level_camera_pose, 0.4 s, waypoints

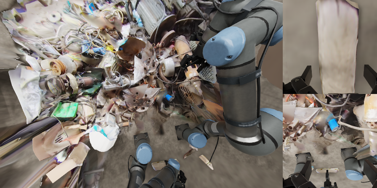R 312 476 166, 2 89 -46, 100 0 4, 88. L 306 884 -595, 0 100 0, 11 0 -99, 88. Camera 913, 9 99 8, 100 -9 0
R578619291502589454600500504088 L576721101500600500511500401088

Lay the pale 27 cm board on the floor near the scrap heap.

L576726101500600500511500401088
